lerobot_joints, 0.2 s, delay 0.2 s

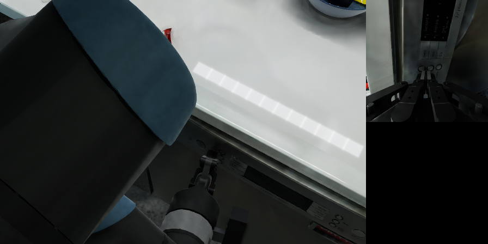R joints -233 -44 137 -151 -36 -37, 445 -33 -78, 46 74 -49, -27 -42 -87, 1. Camera 321 -315 811, 10 38 -92, 97 -26 0
{"j1.pos": -232.7, "j2.pos": -44.4, "j3.pos": 136.7, "j4.pos": -150.5, "j5.pos": -35.6, "j6.pos": -37.1, "grip.pos": 1}

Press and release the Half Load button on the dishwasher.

{"j1.pos": -233.1, "j2.pos": -44.8, "j3.pos": 136.6, "j4.pos": -149.8, "j5.pos": -35.9, "j6.pos": -37.9, "grip.pos": 0}
